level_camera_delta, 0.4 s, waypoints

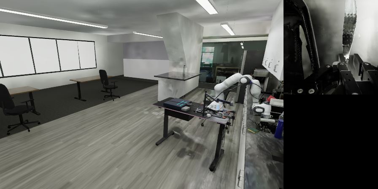R 1539 948 1705, 3 100 -7, -87 6 49, 21. Camera 818, 0 27 96, 100 0 0

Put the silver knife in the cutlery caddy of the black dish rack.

R487500509503500503479
